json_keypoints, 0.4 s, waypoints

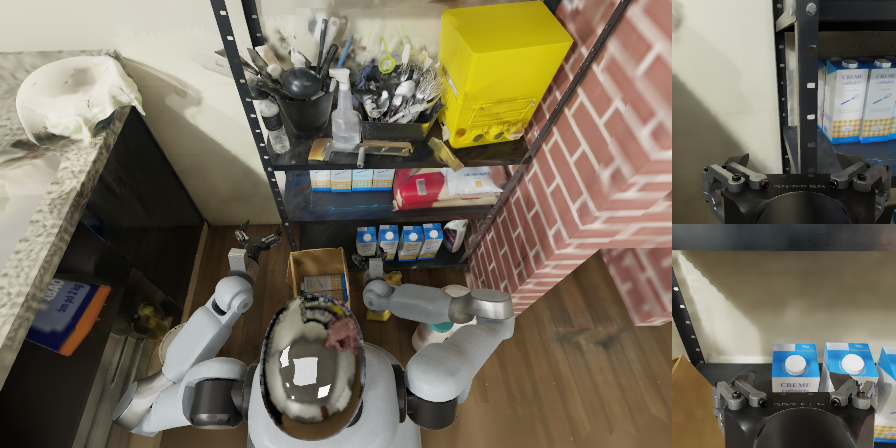R 590 -144 245, 88 5 -48, 5 -100 0, 88. L 536 208 524, 96 -14 -26, -15 -99 -1, 102. Camera -103 -37 1483, 54 1 -84, -1 -100 -2
{"right": {"points": [484.2, -149.4, 301.9, 586.7, -90.0, 244.7, 592.3, -197.7, 244.6]}, "left": {"points": [421.6, 224.2, 554.8, 527.3, 147.3, 523.0, 545.1, 267.8, 524.2]}}

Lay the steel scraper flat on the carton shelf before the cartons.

{"right": {"points": [465.7, -225.8, 428.3, 564.2, -169.5, 370.4, 575.9, -254.0, 371.0]}}
